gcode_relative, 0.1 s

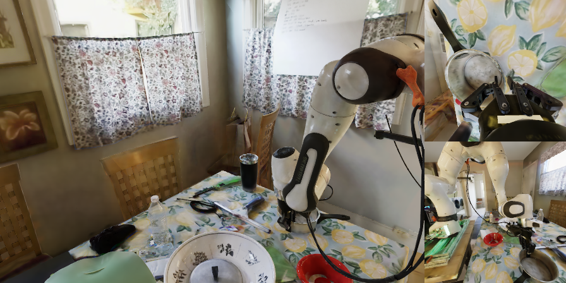R 501 -231 32, 0 -22 -97, -1 97 -22, 32. Camera 160 553 707, 63 -69 -36, -75 -66 -6

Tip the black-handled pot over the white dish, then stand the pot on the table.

G91 G1 X-0.1 Y0.2 Z0.5 A-0.1 B-0.1 C-0.1 S0.0
